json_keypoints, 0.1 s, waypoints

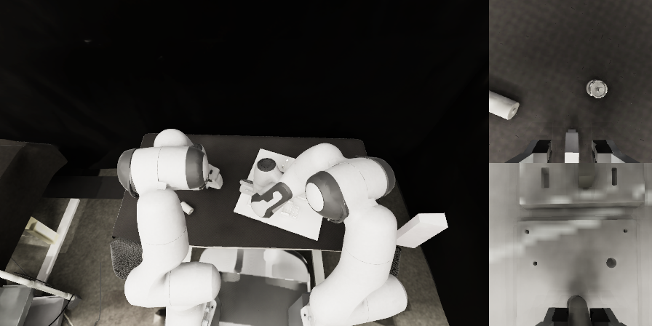R 430 7 41, 0 0 -100, -28 -96 0, 15. L 495 289 26, 0 0 -100, -23 -97 0, 30. Camera -145 49 1152, 57 4 -82, 7 -100 1
{"right": {"points": [429.6, 6.6, 161.4, 434.7, 23.9, 41.4, 424.8, -10.2, 41.4]}, "left": {"points": [494.7, 289.0, 145.7, 489.5, 264.8, 25.7, 501.1, 313.7, 25.8]}}

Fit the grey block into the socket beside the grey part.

{"right": {"points": [428.1, 6.3, 158.8, 430.5, 16.6, 38.8, 424.8, -2.5, 38.7]}, "left": {"points": [493.5, 288.4, 146.0, 487.4, 263.0, 25.9, 500.3, 314.8, 26.1]}}
